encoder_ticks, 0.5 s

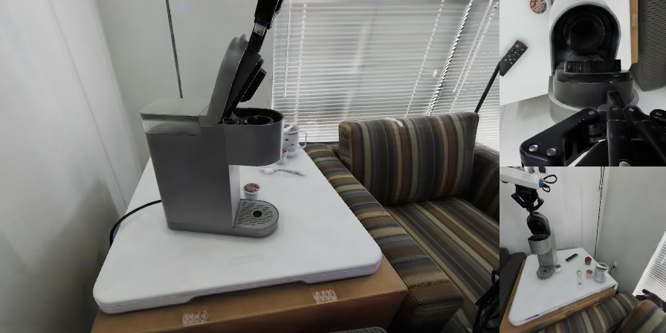R joints 27 12 -20 -105 30 127 -50, 650 164 404, 18 35 -92, -67 73 14, 0. Camera 323 472 432, 64 -57 -51, -67 -74 -1
2356,2183,1823,851,2385,3493,1478,0

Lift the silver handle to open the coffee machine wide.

2362,2164,1815,833,2378,3498,1478,0
